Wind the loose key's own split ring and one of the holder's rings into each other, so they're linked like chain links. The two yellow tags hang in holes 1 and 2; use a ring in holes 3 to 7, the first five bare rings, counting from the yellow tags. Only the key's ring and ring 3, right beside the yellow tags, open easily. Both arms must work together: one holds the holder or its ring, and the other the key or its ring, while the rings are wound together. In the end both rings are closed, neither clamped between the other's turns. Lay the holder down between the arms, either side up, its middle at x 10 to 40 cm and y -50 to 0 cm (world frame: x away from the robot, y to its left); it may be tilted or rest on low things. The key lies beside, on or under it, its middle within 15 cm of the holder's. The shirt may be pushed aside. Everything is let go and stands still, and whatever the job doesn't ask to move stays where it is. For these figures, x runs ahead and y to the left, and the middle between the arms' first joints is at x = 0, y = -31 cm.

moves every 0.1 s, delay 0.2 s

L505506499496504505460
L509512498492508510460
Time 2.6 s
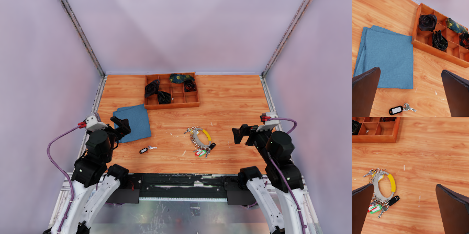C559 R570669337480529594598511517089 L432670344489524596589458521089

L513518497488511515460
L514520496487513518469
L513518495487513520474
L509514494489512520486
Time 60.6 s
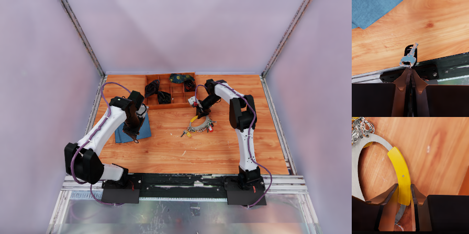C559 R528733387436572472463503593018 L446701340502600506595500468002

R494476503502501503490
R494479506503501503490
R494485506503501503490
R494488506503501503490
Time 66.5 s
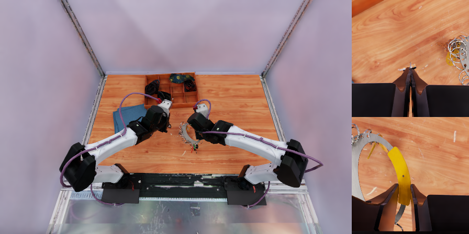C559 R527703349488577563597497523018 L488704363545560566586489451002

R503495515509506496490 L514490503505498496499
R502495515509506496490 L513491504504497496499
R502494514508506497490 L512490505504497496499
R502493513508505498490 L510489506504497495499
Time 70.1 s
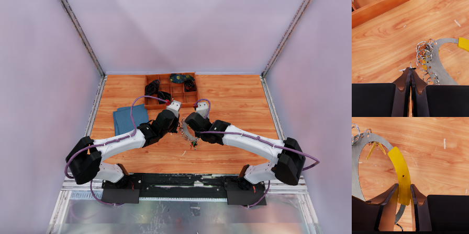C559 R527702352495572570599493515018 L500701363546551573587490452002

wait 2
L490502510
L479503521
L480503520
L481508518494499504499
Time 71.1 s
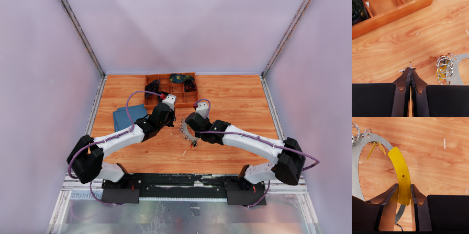C559 R527702352495572570599493515018 L495700371542552574590488457002

L478528505475491512499
L477529502474491512499
L476528501474491512499
L476527500473490512499
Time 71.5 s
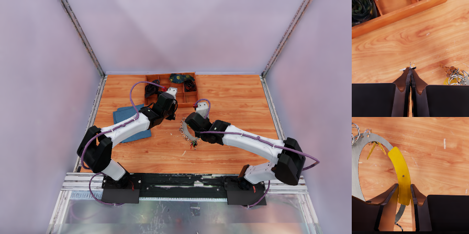C559 R527702352495572570599493515018 L493702379531566569594489467002

L475527499473490512499
L475526498473490512499
L474525495472490511499
L474524494472490511499
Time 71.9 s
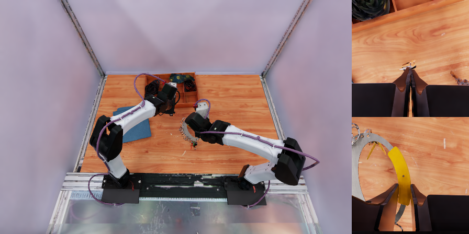C559 R527702352495572570599493515018 L490706385519579558597493479002

L473523494472489511499
L477531484477492509499
L480539474482495507499
L483539462486498505499
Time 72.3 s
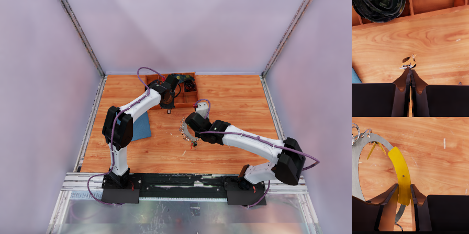C559 R527702352495572570599493515018 L487711391507589545599497490002

L485536460489499504499
L491529462493500502499
L496519465496500500499
L497517468496501500499
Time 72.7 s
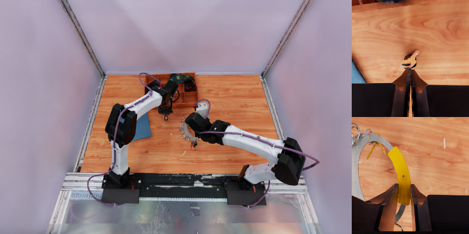C559 R527702352495572570599493515018 L482721385500593536600502494002

L493520471494500501499
L490521474494499502499
L491515478496499501499
L493511479496500501499
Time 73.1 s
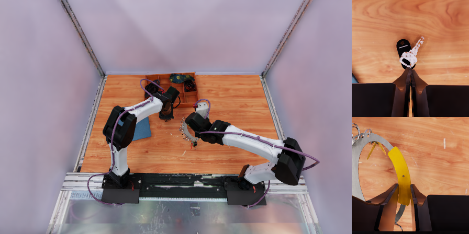C559 R527702352495572570599493515018 L483725379502594535600501493002

L494506483497500500499
L493504484
L493504484
L492506482497500501499
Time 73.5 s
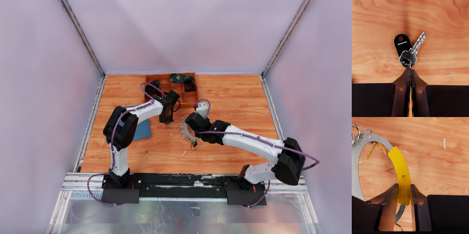C559 R527702352495572570599493515018 L483729377501594534600501493002

L493505482
L493502484
L492500485
L491499486497500501499
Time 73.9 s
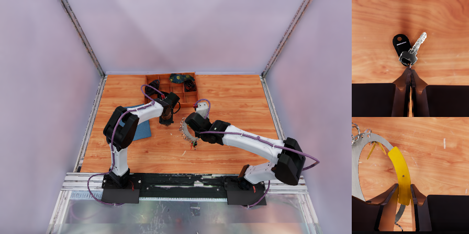C559 R527702352495572570599493515018 L483732376502594534600501493002

L490500485497500501499
L490500485497500502499
L490499485496500502499
L491500487496500502499
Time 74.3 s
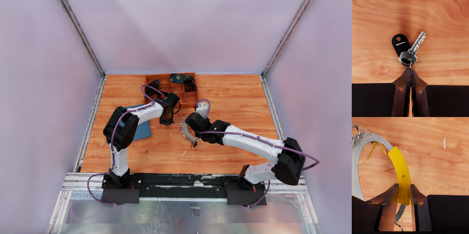C559 R527702352495572570599493515018 L484732375502594535600500493002

L493500490497500502499
L495500492497500501499
L497500494
L499499498
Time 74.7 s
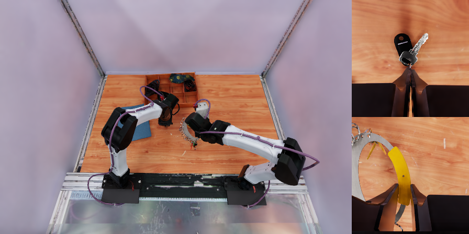C559 R527702352495572570599493515018 L482732373501594534600501493002

hold
hold
L501499501
L501499502
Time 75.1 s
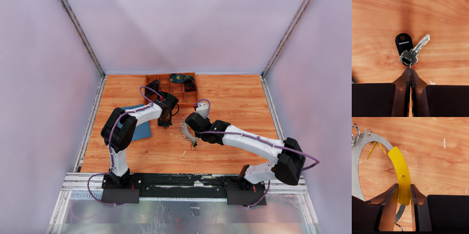C559 R527702352495572570599493515018 L481732372500595532600502493002

L501499502
L501499502
L501499502
L501499502
L501499502
L501500502
L501501502
L501502502
L501503501
L501503501
L501503501
L501503501
L501503501
L501503501
L500503500
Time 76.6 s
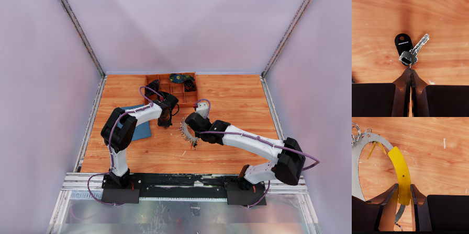C559 R527702352495572570599493515018 L481732372501595532600501493002

L499503500
L499503499
L499503499
L499503499
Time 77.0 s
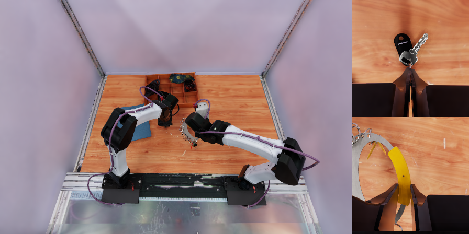C559 R527702352495572570599493515018 L482732372502595533600501493002

L499503499
L499503499
L499503498
L499504498
L499504498
L498505498
L498506498
L498506498
L498506497
L498506497
L497506497
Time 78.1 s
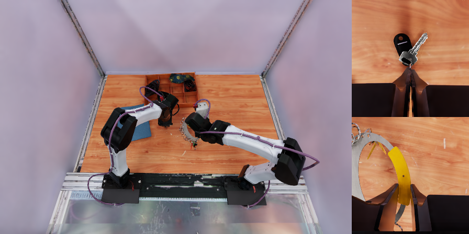C559 R527702352495572570599493515018 L482732372502594533600500493002

L497506496
L497506496
L497506496
L497506496
L497506496
L497506496
L497506496
L497506496
L497506496
L498504498
L499502499
L499502499498500502514
L499502499498500502507
L499502499498500502505
hold
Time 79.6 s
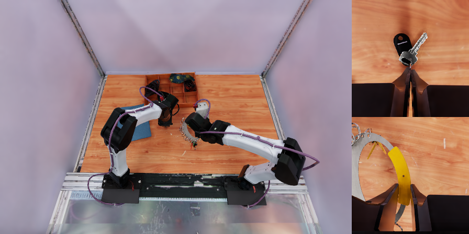C559 R527702352495572570599493515018 L482732373502594533600500493007

hold
hold
L500498502
L502496504
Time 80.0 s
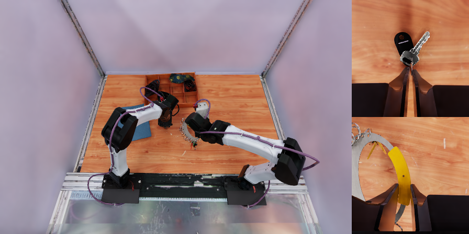C559 R527702352495572570599493515018 L482733372501595532600501493007

L503495505
L502496504
L500499502
L499500500
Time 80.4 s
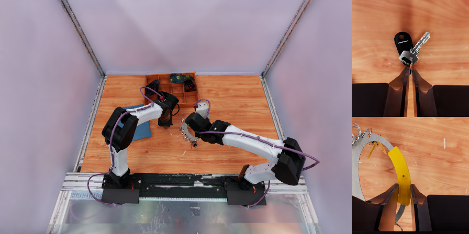C559 R527702352495572570599493515018 L482732372501595531600502493006

hold
L500500501498500500500
L500499502496500500500
L500498503493500500500
L501499502491501500500
L499499499490501500500
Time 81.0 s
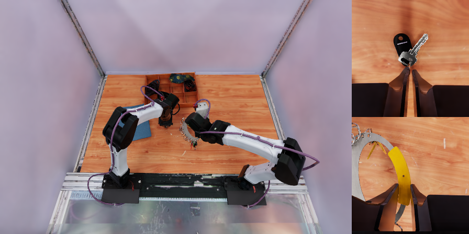C559 R527702352495572570599493515018 L482732373500595531600502493006

L498500496489501500500
L499500495488502500500
L499500495488502500500
L499500496488502500500
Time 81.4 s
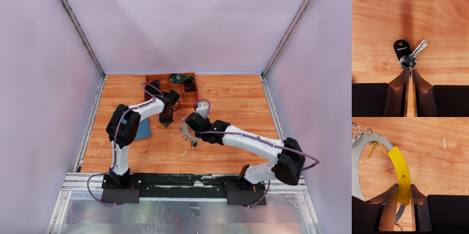C559 R527702352495572570599493515018 L483731375499597524600502495006

L498501494488503500500
L498500494488503500500
L498501493487503500500
L498501493487503500500
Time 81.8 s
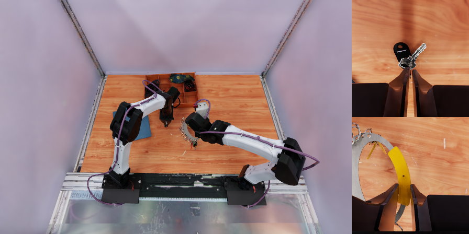C559 R527702352495572570599493515018 L483731376499599516600502495006

L498501492487502499500
L498501491487502499500
L498501491487502499500
L498500491490503499500
